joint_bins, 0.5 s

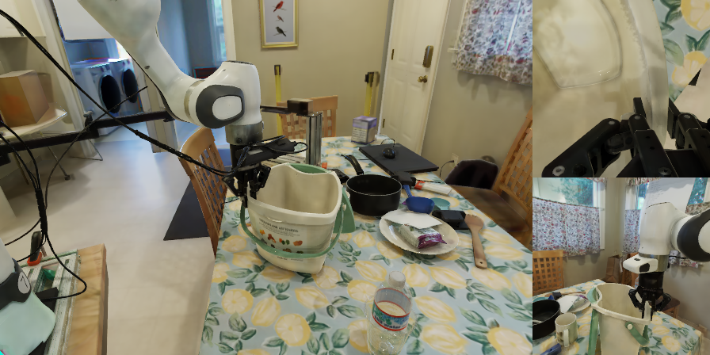R joints 7 16 8 -130 -5 146 -80, 517 134 194, -1 -1 -100, -98 -19 1, 19. Camera 296 -517 598, 35 83 -44, 91 -41 -5

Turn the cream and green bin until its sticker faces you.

142 123 125 121 130 131 192 0
